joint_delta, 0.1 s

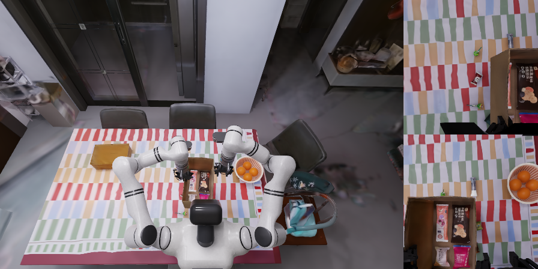R joints 100 66 -114 -72 -71 -118 252, 284 -87 427, 0 3 -100, -1 -100 -3, 38. L joints -93 -65 123 86 70 105 -251, 283 96 358, -1 -2 -100, -6 -100 2, 4. Camera -111 26 1373, 55 -1 -84, 0 -100 1

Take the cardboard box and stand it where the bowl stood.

R508501494496504507506501 L482481506485504495484496
